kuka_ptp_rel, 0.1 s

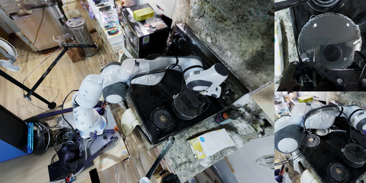R joints -6 31 -18 -75 11 103 -18, 666 -230 240, -2 1 -100, 9 100 1, 88. Camera 178 -382 1045, 21 41 -89, 90 -45 0

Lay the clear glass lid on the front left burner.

PTP_REL {A1 0.08, A2 0.22, A3 0.04, A4 -0.83, A5 0.12, A6 1.08, A7 -0.06}
